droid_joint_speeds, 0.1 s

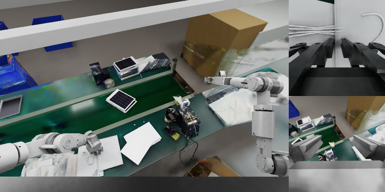R joints 113 -83 -63 -95 11 71 -6, 754 -439 547, 76 1 -65, -1 -100 -3, 74. L joints 47 102 -114 12 43 34 -63, 445 365 41, 0 10 -99, 31 -95 -9, 19. Torso joints 340. Base. Camera 106 0 1166, 63 0 -77, 0 -100 0

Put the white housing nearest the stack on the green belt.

[0.02, 0.01, 0.00, -0.02, 0.00, 0.04, 0.00, 0.00, -0.01, -0.01, 0.00, 0.01, 0.00, 0.01, 0.00, 0.73, -0.009, 0.000, 0.000, 0.00]
